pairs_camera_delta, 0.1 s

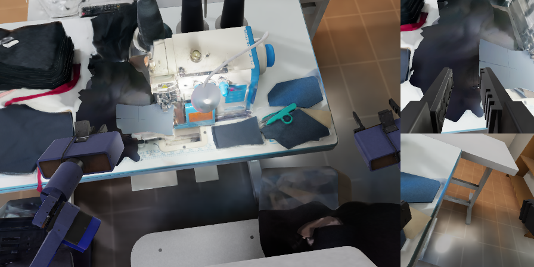R 422 -55 954, -12 -70 71, 93 -34 -17, 82. L -231 -7 893, 8 -47 88, 98 -13 -16, 20. Camera 998, 0 -38 -92

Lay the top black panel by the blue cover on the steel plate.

done
